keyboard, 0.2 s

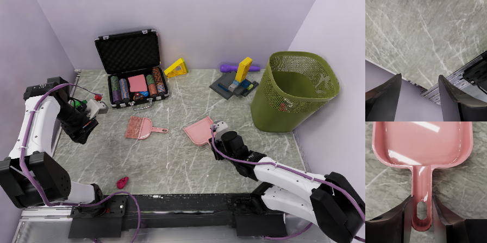R 160 808 361, -34 64 69, 87 -6 48, 26. L -368 688 348, 12 99 11, 68 0 -74, 52. Camera 858, 2 86 52, 100 -2 0

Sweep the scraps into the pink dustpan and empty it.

R> d1 x26
